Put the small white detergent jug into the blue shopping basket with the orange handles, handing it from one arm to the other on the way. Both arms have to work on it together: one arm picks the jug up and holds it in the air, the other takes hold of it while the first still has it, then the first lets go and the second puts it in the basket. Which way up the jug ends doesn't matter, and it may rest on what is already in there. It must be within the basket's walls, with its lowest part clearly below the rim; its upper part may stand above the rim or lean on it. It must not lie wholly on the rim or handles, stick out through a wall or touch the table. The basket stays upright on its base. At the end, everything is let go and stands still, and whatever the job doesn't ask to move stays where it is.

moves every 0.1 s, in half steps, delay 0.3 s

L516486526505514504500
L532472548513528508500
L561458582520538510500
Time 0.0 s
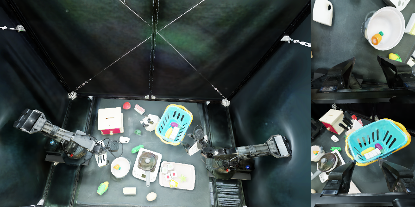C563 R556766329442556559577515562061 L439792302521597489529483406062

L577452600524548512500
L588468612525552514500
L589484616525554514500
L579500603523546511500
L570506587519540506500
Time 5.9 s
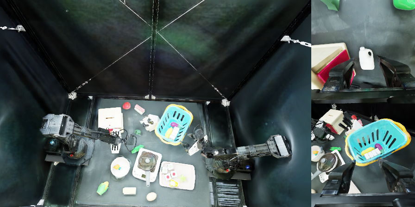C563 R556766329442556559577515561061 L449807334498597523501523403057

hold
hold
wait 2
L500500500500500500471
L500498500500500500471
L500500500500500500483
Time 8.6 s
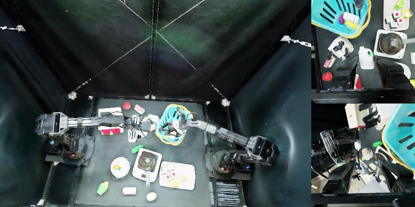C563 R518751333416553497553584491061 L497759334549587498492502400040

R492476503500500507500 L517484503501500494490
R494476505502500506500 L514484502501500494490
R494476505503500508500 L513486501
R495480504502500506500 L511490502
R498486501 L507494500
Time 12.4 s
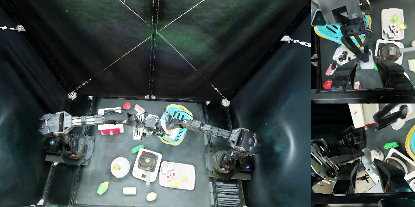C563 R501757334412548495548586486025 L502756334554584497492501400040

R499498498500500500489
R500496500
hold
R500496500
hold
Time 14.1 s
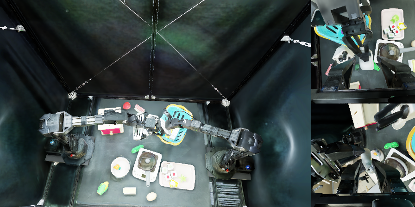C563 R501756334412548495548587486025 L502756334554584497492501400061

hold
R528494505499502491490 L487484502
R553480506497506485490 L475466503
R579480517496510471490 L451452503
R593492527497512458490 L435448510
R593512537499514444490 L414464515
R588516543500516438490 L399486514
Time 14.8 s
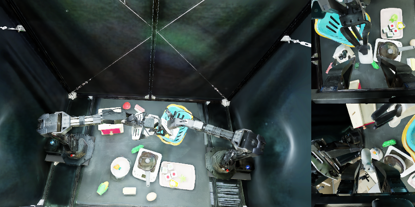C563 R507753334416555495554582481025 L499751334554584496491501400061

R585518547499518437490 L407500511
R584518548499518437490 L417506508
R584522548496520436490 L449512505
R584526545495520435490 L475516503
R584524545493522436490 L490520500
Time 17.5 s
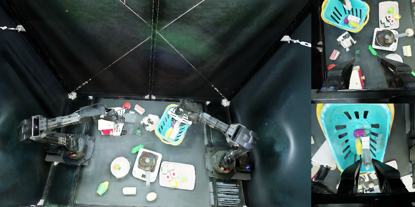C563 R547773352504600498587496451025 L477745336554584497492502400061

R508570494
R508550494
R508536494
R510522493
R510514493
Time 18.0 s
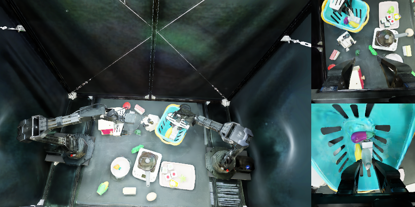C563 R547789352504600498587496451025 L477745336554584497492502400061

R510510493
R510508493
R510508493
R510508493
R506504495
R503502498
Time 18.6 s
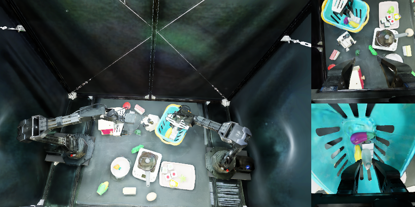C563 R548791352504600498587496451025 L477745336554584497492502400061

hold
hold
R502500499500498500517
R499500498500498500517
R498498501500500500512
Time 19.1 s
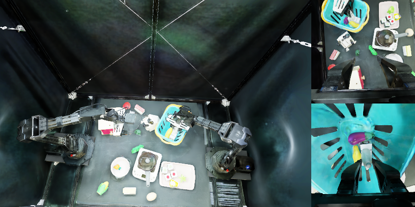C563 R549792351505600497587495451025 L477745336554584497492502400061

hold
hold
hold
hold
R496476501
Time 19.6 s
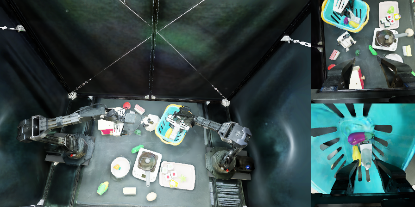C563 R549792351505600497587494451040 L477745336554584497492502400061

R497456502
R492422503
R492400503
R491384504502500503513
R490376503502500503513
R492384503502500503516
R494396502502498503509
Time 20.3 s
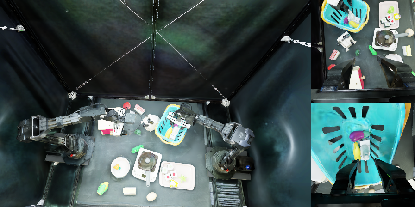C563 R548777351506600497587493451045 L477745336554584497492502400061

R493434500502500503505
R494466499
R494484499
R496488501
R496490501
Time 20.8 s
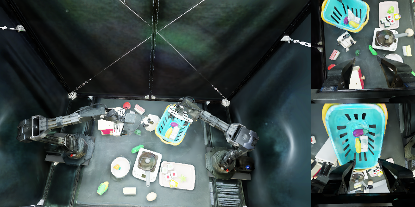C563 R548761352506600497587493451060 L477745336554584497492502400061

R496488501
R497492500
R499494498
R497498500
hold
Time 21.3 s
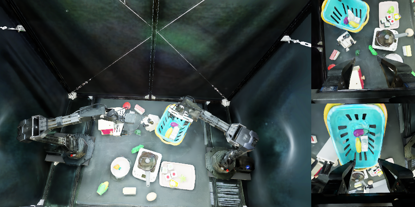C563 R548760352505600498587494451060 L477745336554584497492502400061

hold
hold
hold
hold
hold
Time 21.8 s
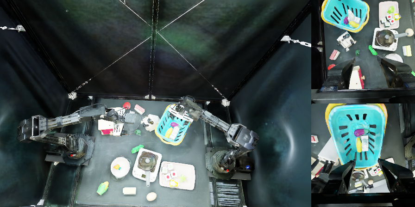C563 R548759352505600498587495451060 L477745336554584497492502400061

hold
hold
hold
hold
hold
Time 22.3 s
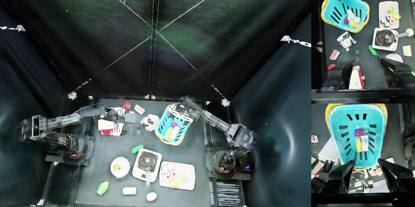C563 R547759352505600498587495451060 L477745336554584497492502400061

hold
hold
hold
hold
hold
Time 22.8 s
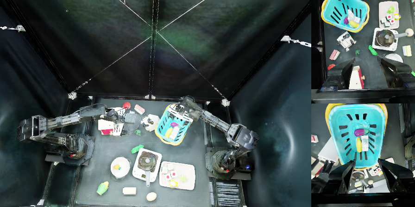C563 R547759352505600498587495451060 L477745336554584497492502400061

done
